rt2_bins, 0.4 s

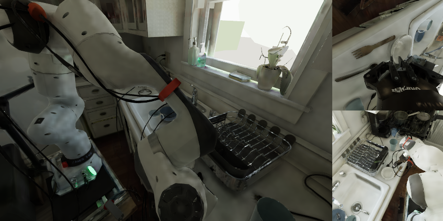R 257 -426 64, 54 36 -76, 47 62 62, 21. Camera -3 -599 553, 58 60 -54, 72 -70 0

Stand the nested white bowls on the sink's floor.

0 133 132 120 128 128 128 189
